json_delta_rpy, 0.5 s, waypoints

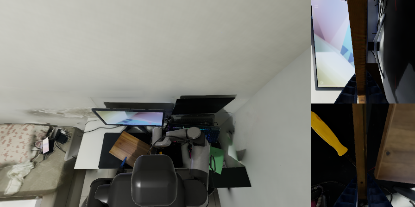R 305 -53 74, 0 -1 -100, 34 94 -1, 13. L 204 201 107, 95 -31 0, 0 0 -100, 11. Camera 76 -38 1239, 48 -1 -87, -2 -100 0

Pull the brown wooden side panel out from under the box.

{"right": {"position": {"x": -0.8, "y": -8.3, "z": 32.8}, "rotation": {"roll": 0.1, "pitch": -0.2, "yaw": -0.2}, "grip": 0.00}, "left": {"position": {"x": -0.4, "y": 1.6, "z": -0.2}, "rotation": {"roll": 0.2, "pitch": 0.1, "yaw": -0.4}, "grip": 0.00}}
